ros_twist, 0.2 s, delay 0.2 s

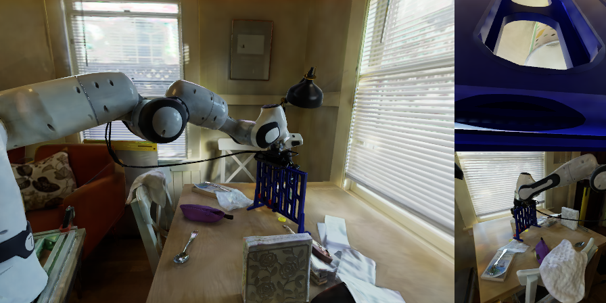R 874 216 151, 39 8 -92, -23 97 -1, 29. Camera 271 -519 484, 38 90 -22, 92 -39 1

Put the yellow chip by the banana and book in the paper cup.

twist: {linear: {x: -0.001, y: 0.000, z: -0.003}, angular: {x: 0.00, y: 0.00, z: 0.00}}
gripper: {position: 0.000}
